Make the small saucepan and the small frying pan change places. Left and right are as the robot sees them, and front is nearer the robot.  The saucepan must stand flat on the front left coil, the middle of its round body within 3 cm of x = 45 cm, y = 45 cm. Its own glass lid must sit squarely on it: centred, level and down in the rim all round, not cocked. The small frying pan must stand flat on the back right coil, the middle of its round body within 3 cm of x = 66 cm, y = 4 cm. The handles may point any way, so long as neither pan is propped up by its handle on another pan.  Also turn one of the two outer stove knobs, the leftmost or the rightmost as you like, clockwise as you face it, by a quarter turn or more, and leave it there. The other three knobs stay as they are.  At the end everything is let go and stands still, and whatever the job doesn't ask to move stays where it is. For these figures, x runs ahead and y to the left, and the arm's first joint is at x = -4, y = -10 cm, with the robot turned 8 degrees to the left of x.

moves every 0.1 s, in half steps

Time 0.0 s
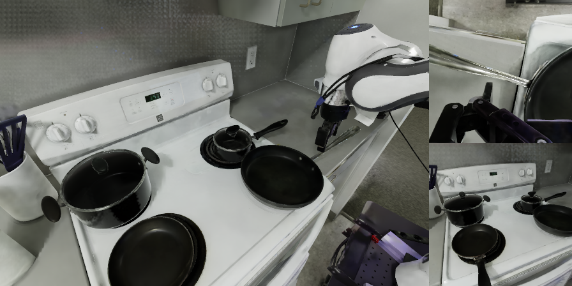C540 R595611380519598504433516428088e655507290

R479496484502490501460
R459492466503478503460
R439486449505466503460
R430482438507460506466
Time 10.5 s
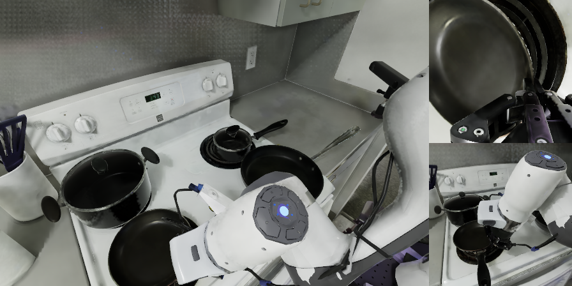C540 R485631300459589518582545465004e610516302

R560448586501516504495
R566462588501516504495
R568472588501516504495
R552474561501510504495
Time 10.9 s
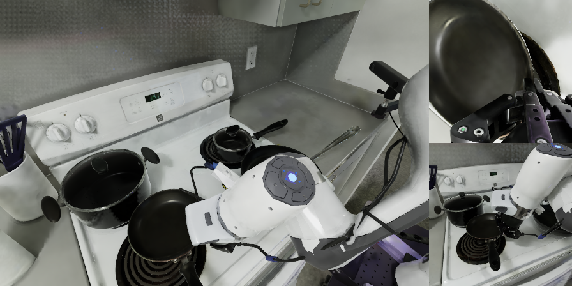C540 R492629313461590522579544458004e616513303

R545474564500510506495
R542472569500510508495
R542472582500512508495
R533472565500508508495
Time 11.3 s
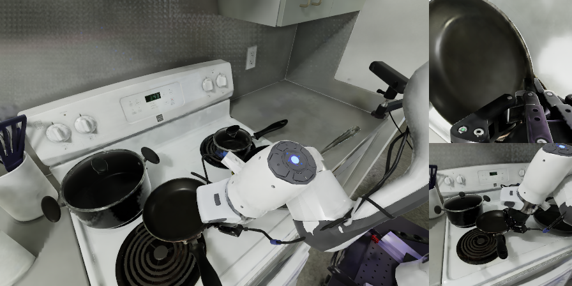C540 R497629323464590524577543454004e619512304

R532472568499510510495
R531472570499510510495
R532472581499512510495
R527472563501508511495
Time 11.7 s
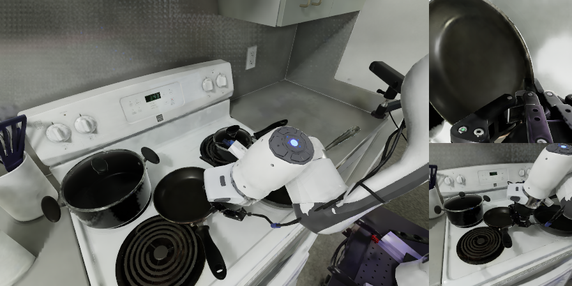C540 R501629334465590526574543449004e621512305

R526482565501508511495
R525492562502508509495
R524498564502508509495
R518510550502506509495
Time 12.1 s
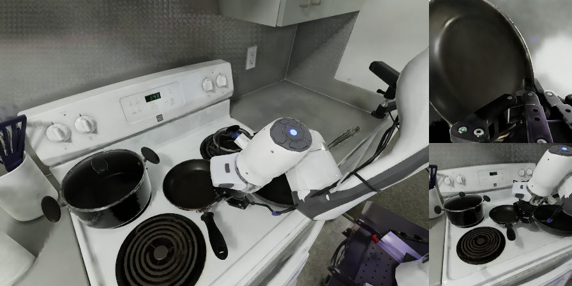C540 R505631343467590528572543445004e621512307

R508520531501502511495
R501524513501502511495
R495524503499502510495
R494518500499502510495
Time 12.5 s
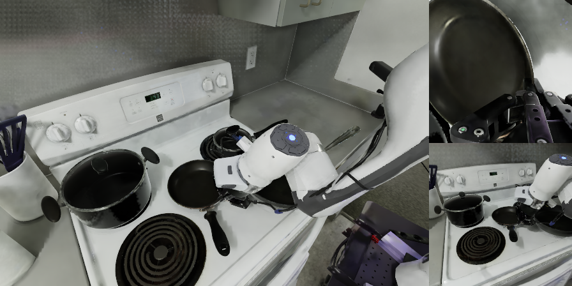C540 R507637346467590529571543445004e619513309

R492504500499502510495
R489498501501502511495
R489496501501502511495
R490502499501500511495
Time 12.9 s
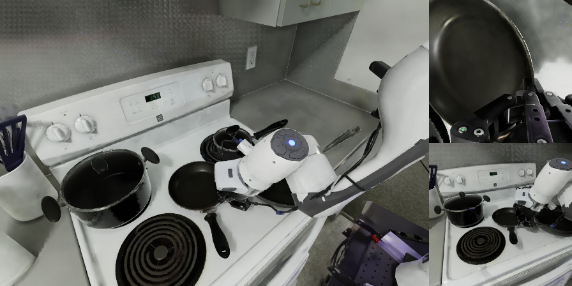C540 R507639346467590529571544445004e618514310

R490506499500500508495
R490508497500500508496
R490504497500502508496
R490504497500502506496
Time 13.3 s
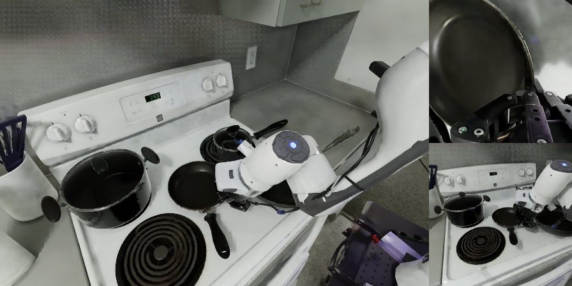C540 R506639347466589529570545445004e617514310

R492504498498500506496
R492504498
R492504498
R492504498
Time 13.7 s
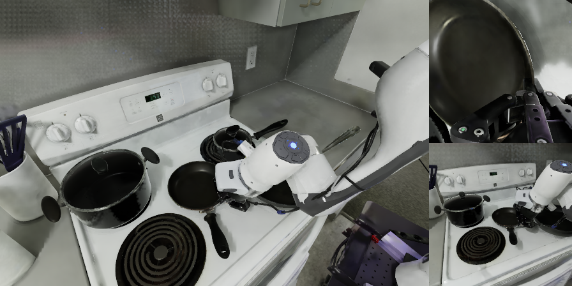C540 R506639347465589529570546445004e617514311

R493502496
R495502497
R497502497
R497502497
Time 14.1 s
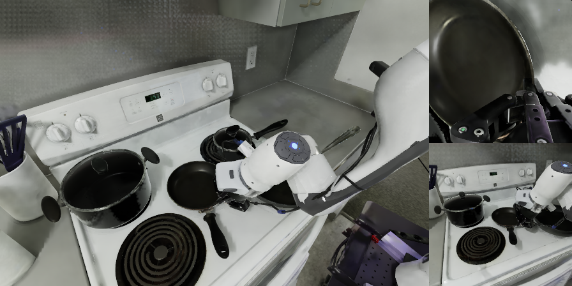C540 R506640347464589529569546445004e617514311

R497502497
R499502498
hold
hold
